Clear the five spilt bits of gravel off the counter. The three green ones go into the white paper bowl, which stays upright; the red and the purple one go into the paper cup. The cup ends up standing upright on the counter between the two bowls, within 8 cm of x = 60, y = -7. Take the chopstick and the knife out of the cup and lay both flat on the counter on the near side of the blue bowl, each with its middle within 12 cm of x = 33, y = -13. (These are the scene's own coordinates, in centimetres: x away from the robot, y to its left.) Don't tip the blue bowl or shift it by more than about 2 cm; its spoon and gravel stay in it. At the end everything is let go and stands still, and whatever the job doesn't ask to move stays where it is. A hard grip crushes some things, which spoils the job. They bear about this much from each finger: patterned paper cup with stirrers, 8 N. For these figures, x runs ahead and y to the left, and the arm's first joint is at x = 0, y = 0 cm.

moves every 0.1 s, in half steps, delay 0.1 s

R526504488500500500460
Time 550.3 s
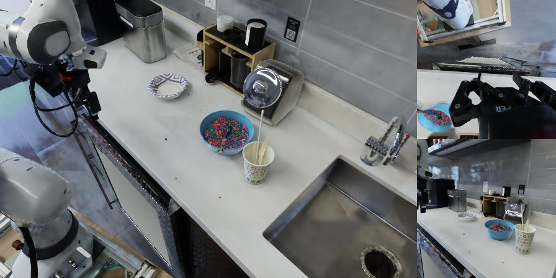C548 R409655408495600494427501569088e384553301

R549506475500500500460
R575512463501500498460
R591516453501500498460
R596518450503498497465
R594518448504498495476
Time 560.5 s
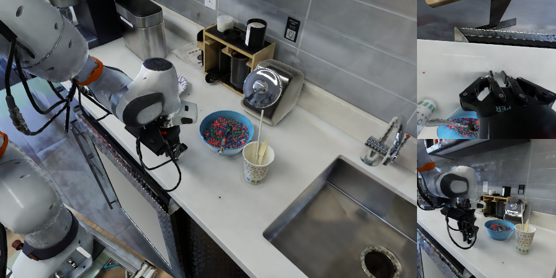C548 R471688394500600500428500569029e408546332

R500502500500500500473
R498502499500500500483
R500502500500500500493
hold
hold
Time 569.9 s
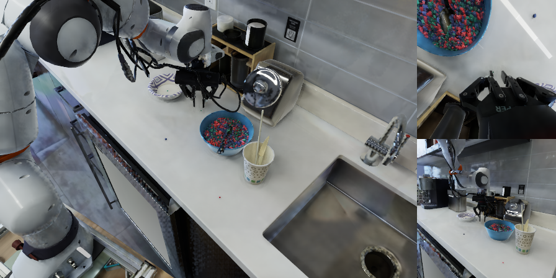C548 R492681449500600496401500512030e431560365

R507532511507498501500
R507528511507498501500
R508522512508498499500
R508518512508498499500
R507514511508498499500
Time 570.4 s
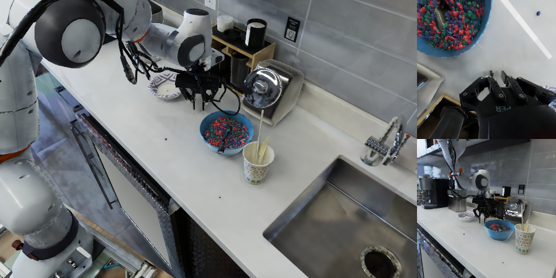C548 R492684449500600496401500511030e432561366

R507512511507498501500
R507512511507498501500
R504512508507498501500
R502508507
R499504504
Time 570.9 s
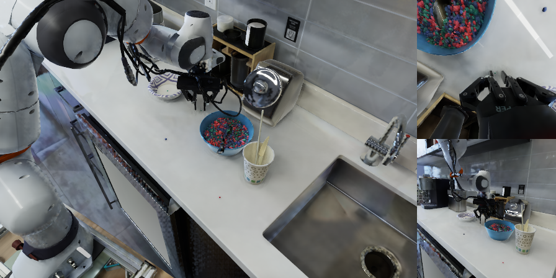C548 R493685450500600499401500510030e433561366

R496500505
R495498503
R496498502
hold
hold
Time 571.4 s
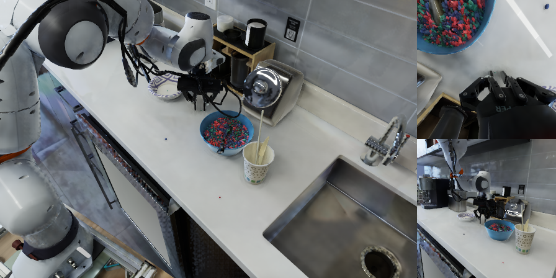C548 R493686451500600500400500510030e433562366

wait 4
R503502500
R506508502
R509512505
R509512505
R509514505
R508516506
R508516506
R508516506
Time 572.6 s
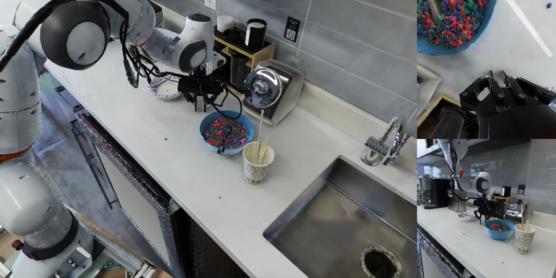C548 R493687450499600500401499510030e434562367

R508516506
R506516505
R500500500
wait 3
R500500500500500500470
R500500500500500500470
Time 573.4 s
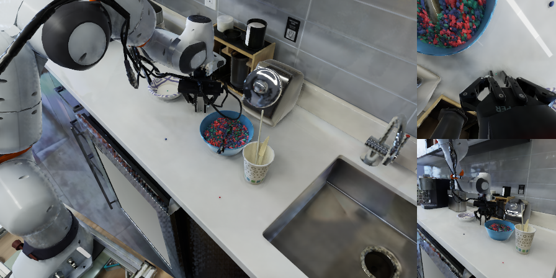C548 R493688451500600500401500510028e434562367

R500502500500500500473
R498502499500500500484
R498502499500500500494
hold
hold
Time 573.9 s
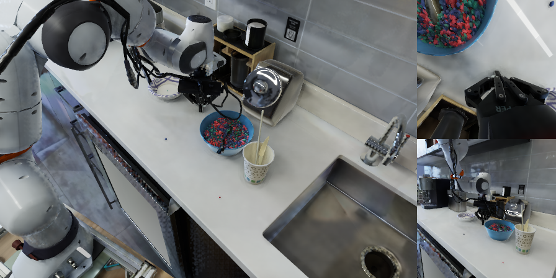C548 R493688451500600500401500510002e434562367

R495474503500496500500
R492448506500494500498
R478428518500482500498
R464414528499472502498
R449418536496462502498
R440426544496458502498
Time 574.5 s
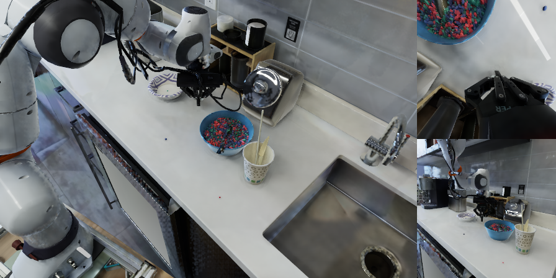C548 R490680454500600502400500501002e431560365

R437440549494456501498
R437452552494454501498
R437462552494454501498
R440468554494454498498
R441476555494454498498
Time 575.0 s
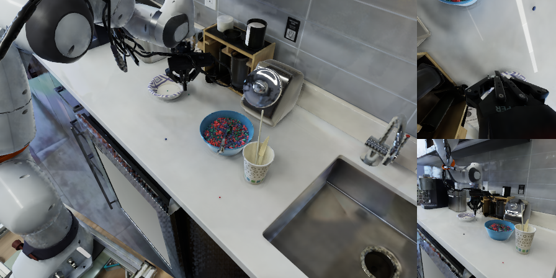C548 R476671465499600503405499470002e427558365

R443482557493454496498
R444492558493454496498
R446502562493454496498
R452520561493458496498
R457530558493464496498
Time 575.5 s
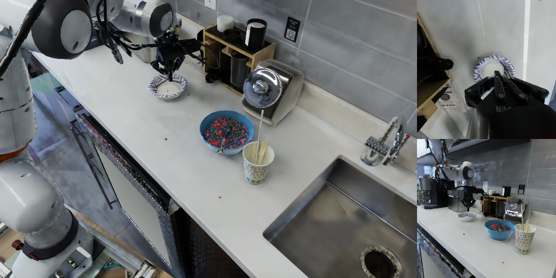C548 R463670474499600503416500446002e425559368

R476528545493474496498
R493534531494484498498
R508538522495492496498
R516538516495496496498
R514536517497496495498
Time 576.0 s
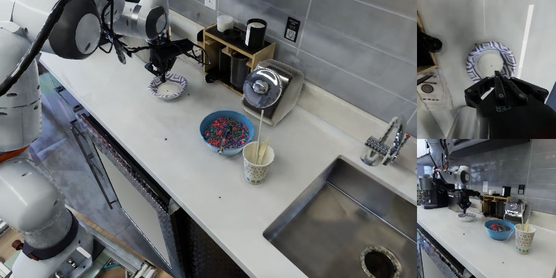C548 R456677479497600500424498435002e427563373

R516528518499498494498
R516522518499498494498
R514518517499498494498
R516518516499498494498
R516520516499498494498
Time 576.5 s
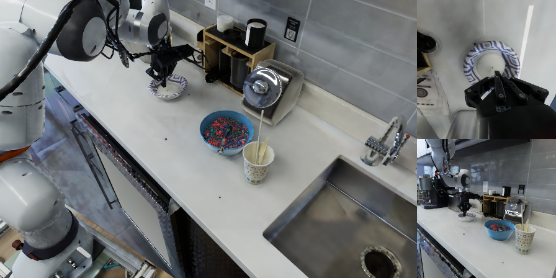C548 R456681479497600500424498435002e428565375

R516522516499500494498
R516518516499500494498
R517512514499500492498
R517506514499500492498
R515502513499500492498
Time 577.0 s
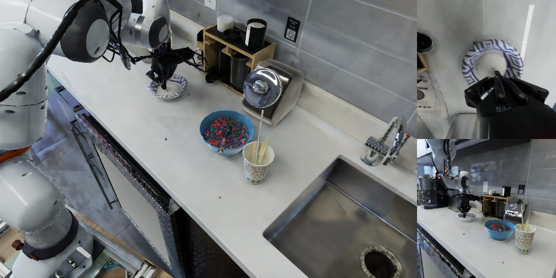C548 R456684480497600500425498434002e429566376

R515502513499500494498
R515502513499500494498
R514502511
R510502510
R505502507
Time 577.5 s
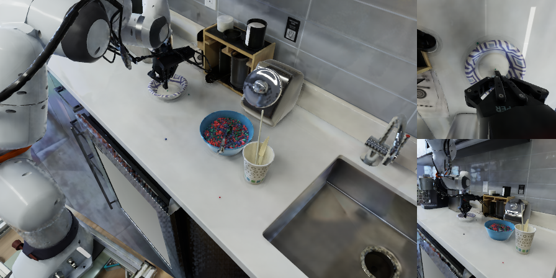C548 R458684481499600500425499434002e429566377

hold
hold
hold
R498498496
R498498496
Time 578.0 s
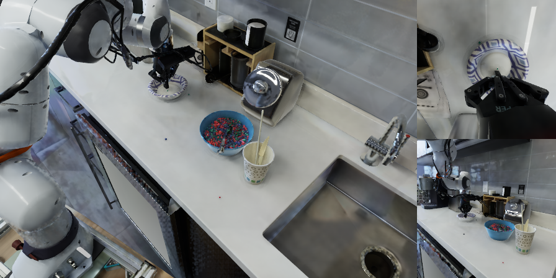C548 R458685481500600500425500434002e429567378

R498498496
R498498496
R498498496
R498498496
R498498496
R498498496
R498498496
R498498496
R498498496
R500498497
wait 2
R500496497500500500528
R498496499500500500528
R498470499500500500526
R498446499500500500516
R507424498500496500506
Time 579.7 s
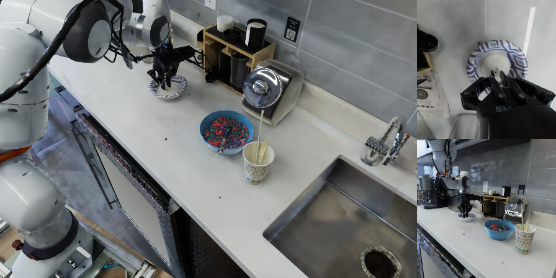C548 R458683481500600499425499434027e429567377

R514412496502492501500
R529418490503480503500
R544430484502470504500
R559448479502464507500
R567462478502460510500
